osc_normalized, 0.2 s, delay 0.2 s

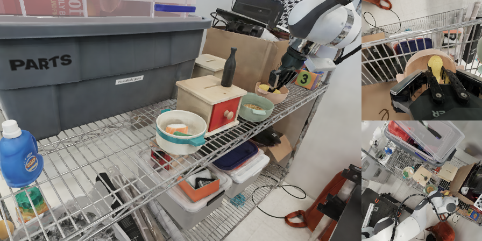R 697 -409 44, 24 4 -97, 13 99 7, 23. Camera 357 382 353, 61 -60 -51, -65 -75 10

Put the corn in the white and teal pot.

[-0.022, 0.110, 0.236, 0.001, 0.007, 0.054, 1.00]
